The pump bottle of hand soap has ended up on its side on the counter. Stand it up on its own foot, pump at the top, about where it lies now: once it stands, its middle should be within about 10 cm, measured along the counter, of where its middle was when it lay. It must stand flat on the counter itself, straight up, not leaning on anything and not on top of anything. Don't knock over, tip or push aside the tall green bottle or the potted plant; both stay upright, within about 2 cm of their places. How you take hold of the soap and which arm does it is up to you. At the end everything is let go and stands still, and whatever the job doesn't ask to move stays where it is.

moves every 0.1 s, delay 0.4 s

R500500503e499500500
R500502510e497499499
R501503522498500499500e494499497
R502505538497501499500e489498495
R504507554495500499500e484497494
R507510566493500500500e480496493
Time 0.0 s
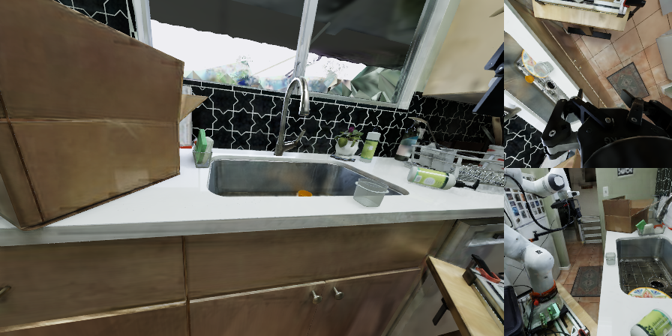C518 R560498288496599516459513410088e682432258

R512512574492500501500e477496493
R518513582492501503500e475496494
R527514588492501504500e473496496
R536514593492501505500e472496498
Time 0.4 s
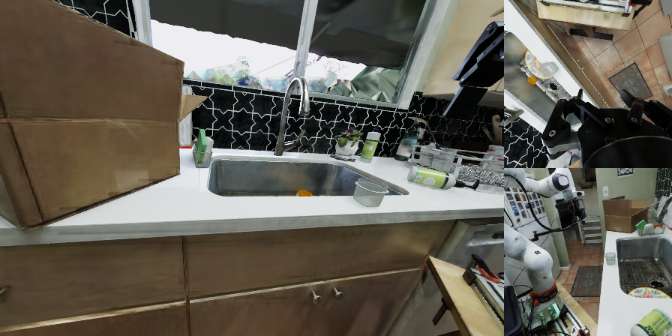C518 R562500299498599514458512410088e679431257

R547515596493501507500e471495501
R558515596494501508500e471495504
R569515594496502509500e472496506
R580515590497503510500e474496509
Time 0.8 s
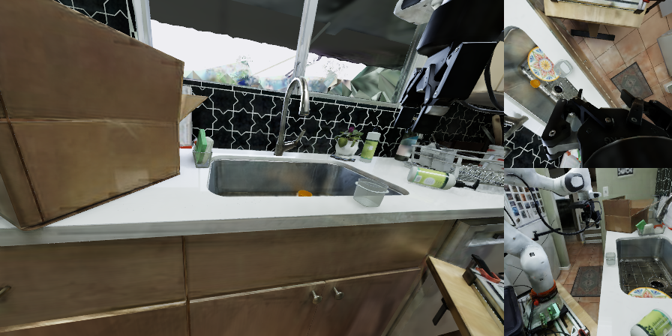C518 R570504328497600506455504411088e671430255

R589515584499503511500e476496511
R597515575502503511500e478496513
R603515566504504511500e481497514
R607514555506504510500e484497515
